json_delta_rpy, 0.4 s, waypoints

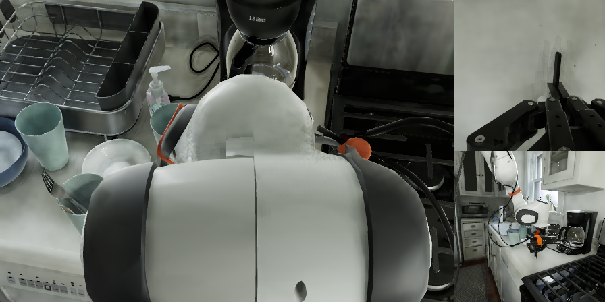R 523 -183 33, 20 16 -97, -64 77 -1, 5. Camera 3 9 906, 60 -21 -77, -35 -94 -2

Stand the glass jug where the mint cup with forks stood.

{"arm": {"position": {"x": -11.7, "y": 59.8, "z": -8.6}, "rotation": {"roll": 0.3, "pitch": 0.2, "yaw": -13.4}, "grip": 0.00}}
